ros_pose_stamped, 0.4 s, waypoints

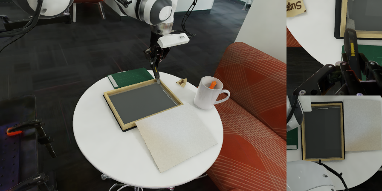R 726 230 87, 0 0 -100, -100 -10 0, 25. Camera 326 -390 551, 37 64 -67, 90 -43 9
pose: {position: {x: 0.7264, y: 0.2303, z: 0.0866}, orientation: {x: 0.741, y: -0.671, z: -0.002, w: 0.001}}
gripper: {position: 0.0251}

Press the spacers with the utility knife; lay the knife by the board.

pose: {position: {x: 0.7209, y: 0.2322, z: 0.0978}, orientation: {x: 0.714, y: -0.700, z: -0.002, w: -0.001}}
gripper: {position: 0.0005}
